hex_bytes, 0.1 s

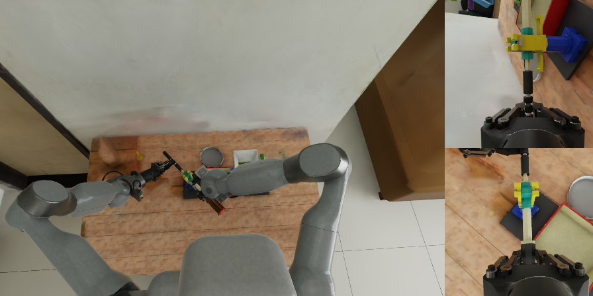R -73 1159 361, -20 96 19, 72 1 70, 25. L -219 1163 503, 65 42 63, -30 91 -29, 15. Camera 1272, 0 90 44, 100 0 0

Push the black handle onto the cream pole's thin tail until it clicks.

800800800800800800FFF8187FE7FD800800800FFF
